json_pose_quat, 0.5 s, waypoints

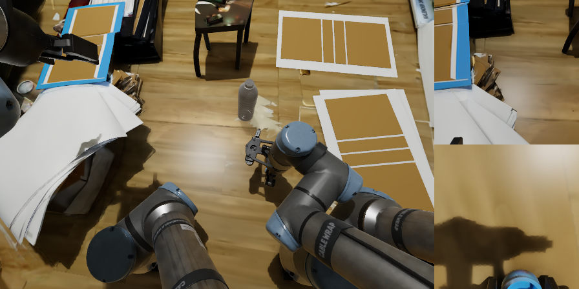R 258 -151 17, 0 0 -100, 96 -29 0, 40. L 368 304 419, 47 1 -88, 1 -100 0, 88. Camera 80 -5 757, 34 5 -94, 5 -100 -3
{"right": {"position": [0.258, -0.151, 0.017], "rotation": [0.003, 0.802, 0.597, 0.000], "gripper": 0.040}, "left": {"position": [0.368, 0.304, 0.419], "rotation": [0.002, -0.971, -0.007, -0.241], "gripper": 0.088}}

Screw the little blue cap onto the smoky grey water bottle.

{"right": {"position": [0.258, -0.151, 0.033], "rotation": [0.002, 0.795, 0.606, 0.032], "gripper": 0.001}}
